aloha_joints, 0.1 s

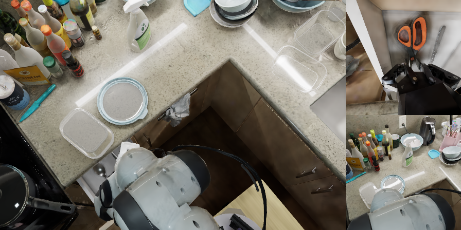R joints -13 41 16 -141 21 198 -23, 483 15 -112, 24 6 -97, -3 100 6, 36. Camera 221 -22 1258, 22 -17 -96, -62 -78 0
[-0.223, 0.721, 0.288, -2.460, 0.375, 3.450, -0.399, 0.41]

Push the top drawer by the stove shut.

[-0.219, 0.715, 0.285, -2.465, 0.378, 3.446, -0.398, 0.40]
